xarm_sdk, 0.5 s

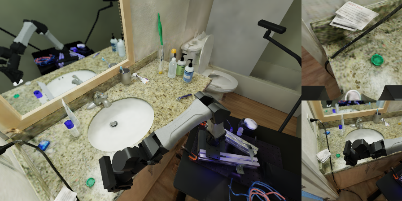R 399 371 43, 60 50 -63, 65 -76 1, 28. Camera 224 480 671, 20 -68 -70, -96 -28 0
arm.set_servo_cartesian([398.7, 370.8, 42.9, 179.4, -51.1, 40.7])
arm.set_gripper_position(320)

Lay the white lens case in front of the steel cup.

arm.set_servo_cartesian([401.2, 364.3, 54.7, 179.6, -52.2, 39.8])
arm.set_gripper_position(0)
